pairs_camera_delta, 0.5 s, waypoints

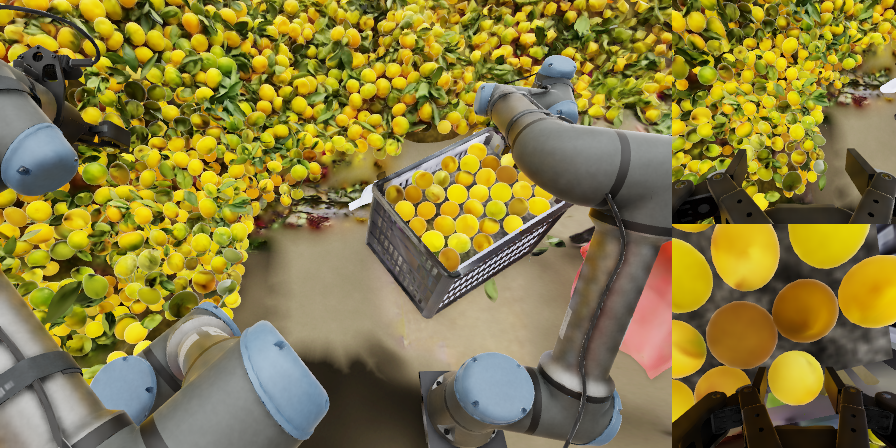R 524 -194 1187, -2 58 82, -30 -78 55, 55. L -425 -136 721, -1 12 99, 100 -2 1, 87. Camera 1125, 2 -57 -82

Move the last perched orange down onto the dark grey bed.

R: position x=-21 y=-39 z=-72 rotation rx=+0.3 ry=+0.0 rz=+0.0 grip=+10 | L: grip=+1
